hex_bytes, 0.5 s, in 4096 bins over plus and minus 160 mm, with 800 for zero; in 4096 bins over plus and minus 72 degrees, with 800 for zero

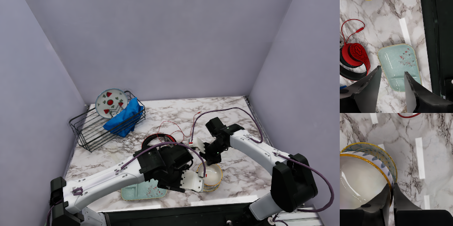R 167 779 374, -46 89 -4, 8 9 99, 6. L -5 681 256, 35 93 11, -22 20 -95, 35. Camera 881, -1 75 66, 100 2 0

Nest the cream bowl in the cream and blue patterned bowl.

7677B58BE82F7E0820FFF8008008008008008009D1
